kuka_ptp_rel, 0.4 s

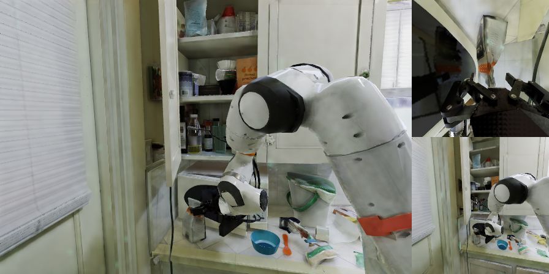R joints 40 25 -42 -129 153 135 -150, 680 14 151, 90 23 -37, -25 97 0, 89. Camera -71 434 560, 85 -52 -10, -53 -85 -1

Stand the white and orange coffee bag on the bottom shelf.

PTP_REL {A1 0.28, A2 0.13, A3 -0.28, A4 -0.01, A5 0.00, A6 -0.07, A7 0.13}
GRIP(88.2)
